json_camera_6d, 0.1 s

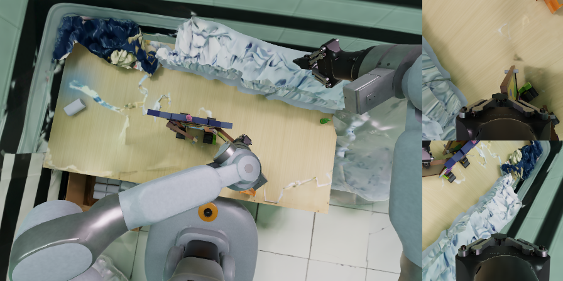R 204 -191 514, -34 -39 86, -42 -75 -51, 0. L 92 -1 765, 10 -22 97, -74 63 22, 0. Camera 987, -1 -6 -100
{"right": {"position": [0.204, -0.191, 0.514], "rotation": [-0.839, 0.536, -0.093, -0.424, -0.751, -0.507], "gripper": 0.000}, "left": {"position": [0.092, -0.001, 0.765], "rotation": [0.665, 0.740, 0.102, -0.741, 0.635, 0.219], "gripper": 0.000}}

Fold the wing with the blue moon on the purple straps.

{"right": {"position": [0.204, -0.191, 0.513], "rotation": [-0.839, 0.536, -0.093, -0.423, -0.751, -0.507], "gripper": 0.000}, "left": {"position": [0.072, 0.018, 0.763], "rotation": [0.658, 0.746, 0.099, -0.746, 0.629, 0.218], "gripper": 0.000}}
